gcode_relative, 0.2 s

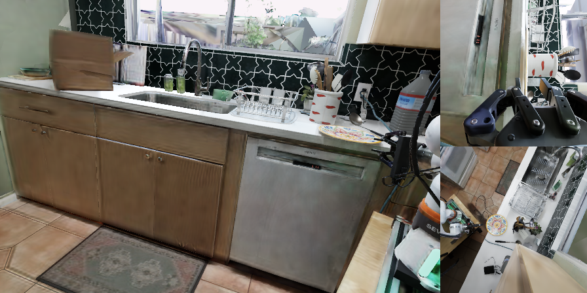R 363 214 28, 52 84 -16, 13 11 99, 40. Camera -715 113 286, 73 59 -35, 66 -75 10

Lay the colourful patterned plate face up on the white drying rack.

G91 G1 X0.1 Y0.1 Z0.3 A0.0 B0.0 C0.0 S40.3
